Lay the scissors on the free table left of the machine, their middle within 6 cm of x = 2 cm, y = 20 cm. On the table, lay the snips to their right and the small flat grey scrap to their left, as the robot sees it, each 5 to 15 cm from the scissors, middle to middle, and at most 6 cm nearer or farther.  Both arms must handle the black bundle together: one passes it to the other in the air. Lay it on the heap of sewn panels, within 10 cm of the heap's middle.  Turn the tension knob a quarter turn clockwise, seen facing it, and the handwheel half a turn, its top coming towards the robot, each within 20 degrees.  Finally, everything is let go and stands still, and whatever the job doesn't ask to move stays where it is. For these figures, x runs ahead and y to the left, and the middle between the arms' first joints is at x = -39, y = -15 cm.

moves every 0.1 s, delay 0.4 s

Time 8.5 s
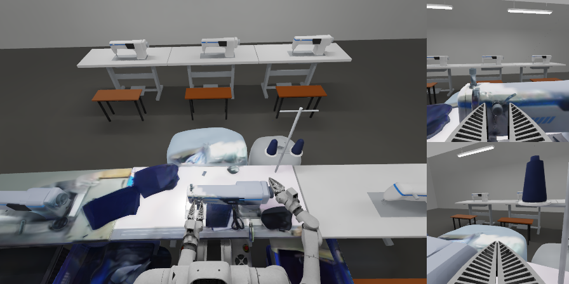C549 R581777408458514590591507542000e581772255 L468777372512512599599501488032e428757207

R499506484 L500500500500500500495
R499506484 L500500500500500500495
R499507484 L500500500500500500495
R499508484 L500500500500500500495
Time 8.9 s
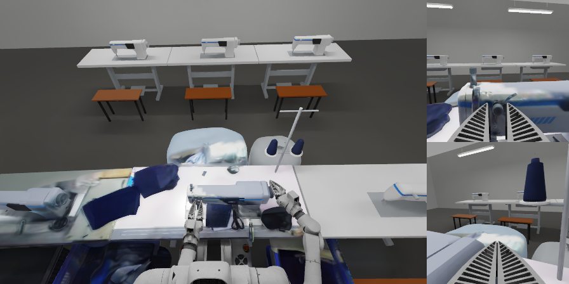C549 R581776403458514590591507541000e581771250 L468777372512512599599500488025e428757207

R499508484 L500500500500500500495
R499507486 L500500500500500500495
R499507487 L500500500500500500495
R500508490 L499500500500500503495
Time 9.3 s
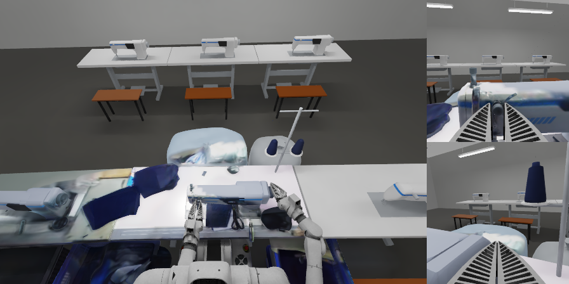C549 R581775398458514590591507541000e580771245 L468777372512512599599500488018e428757207

R500509493 L499500500501501506509
R500506496 L499500500501502511500
R500503497 L500500500502502516500
R500498499 L500500500503502520500
